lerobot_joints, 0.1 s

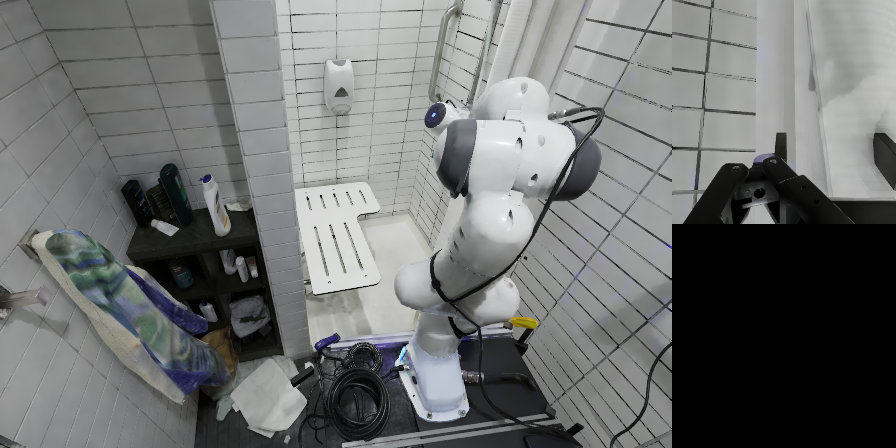R joints -19 -15 -5 -135 -76 145 97, 518 -310 392, 37 -75 -54, 90 44 0, 66. Camera -394 308 906, 75 -9 -65, -12 -99 0
{"j1.pos": -18.6, "j2.pos": -14.5, "j3.pos": -4.8, "j4.pos": -134.9, "j5.pos": -76.1, "j6.pos": 145.3, "j7.pos": 96.5, "grip.pos": 74}

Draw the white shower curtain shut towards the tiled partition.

{"j1.pos": -18.7, "j2.pos": -14.1, "j3.pos": -5.0, "j4.pos": -134.5, "j5.pos": -76.2, "j6.pos": 145.5, "j7.pos": 96.5, "grip.pos": 30}
